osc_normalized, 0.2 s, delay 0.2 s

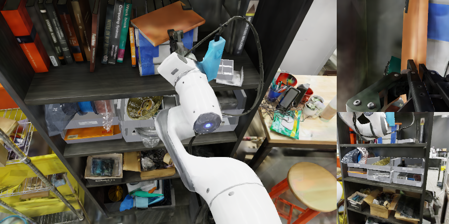R 602 74 682, 93 36 9, 10 1 -100, 8. Camera -16 3 1053, 63 8 -77, 13 -99 1

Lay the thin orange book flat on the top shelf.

[0.002, 0.000, 0.002, 0.006, 0.001, -0.001, 1.00]
